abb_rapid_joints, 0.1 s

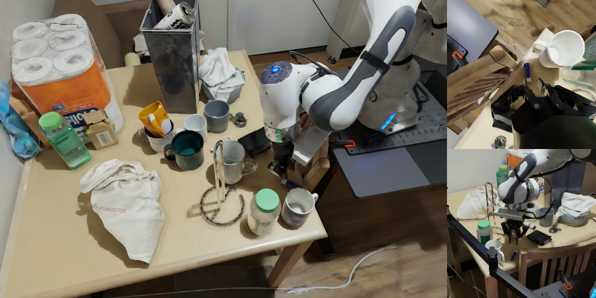R joints 38 12 -16 -135 23 137 54, 427 215 76, -20 16 -97, 78 63 -5, 33. Camera 692 619 802, -11 -58 -81, -98 19 -1
MoveAbsJ [38.3,12.2,-16.1,-134.7,23.5,136.9,54.4], vmax, fine, tool0;
g_MoveTo 33.0;

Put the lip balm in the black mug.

MoveAbsJ [36.6,14.9,-14.2,-136.3,27.0,140.7,42.0], vmax, fine, tool0;
g_MoveTo 33.6;
